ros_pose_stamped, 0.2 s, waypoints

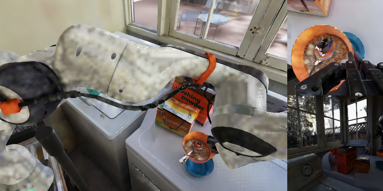R 608 -361 165, 16 38 -91, 57 -79 -22, 4. Camera 235 -459 685, 41 62 -67, 83 -56 0
pose: {position: {x: 0.6078, y: -0.3614, z: 0.1652}, orientation: {x: -0.936, y: -0.282, z: -0.136, w: 0.160}}
gripper: {position: 0.0037}

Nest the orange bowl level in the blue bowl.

pose: {position: {x: 0.6238, y: -0.3770, z: 0.1392}, orientation: {x: -0.941, y: -0.269, z: -0.132, w: 0.160}}
gripper: {position: 0.0000}
